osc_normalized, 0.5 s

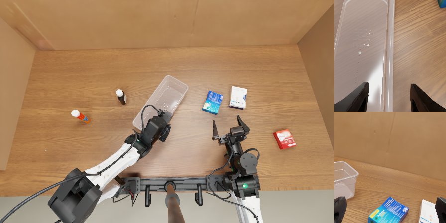R 243 -218 203, 99 15 -2, 15 -97 18, 95. L 269 33 88, 56 -36 -75, -54 -84 0, 43. Camera 52 27 912, 32 -1 -95, -3 -100 0

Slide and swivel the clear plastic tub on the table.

[0.051, 0.149, -0.006, -0.180, 0.276, 0.464, -0.52, -0.002, 0.000, 0.000, 0.002, -0.001, -0.006, 0.59]
